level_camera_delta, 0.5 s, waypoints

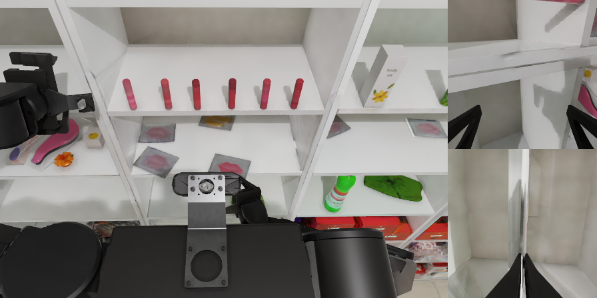R 49 710 490, -27 9 96, -3 -100 8, 3. L -317 377 476, 1 36 93, -2 93 -36, 99. Camera 715, 1 76 65, 100 -1 0

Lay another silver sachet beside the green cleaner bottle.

R499476491497499500497 L500500500500500500499
